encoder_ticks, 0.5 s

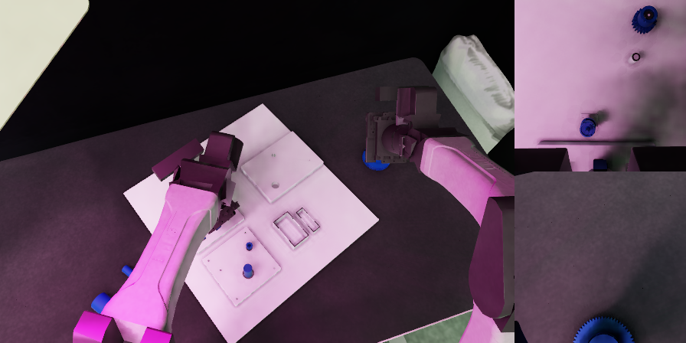R joints -16 117 81 -16 0 0, 469 -383 24, 59 -16 -79, -28 -96 -1, 50. L joints -32 137 120 -60 -16 -52, 425 1 31, 33 12 -94, 37 -93 1, 10. Camera 144 8 757, 45 -15 -88, -31 -95 0
1864,3385,2966,1872,2043,2051,50,1685,3601,3410,1364,1863,1456,10

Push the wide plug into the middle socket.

1864,3385,2966,1872,2042,2051,0,1687,3607,3432,1343,1866,1456,33
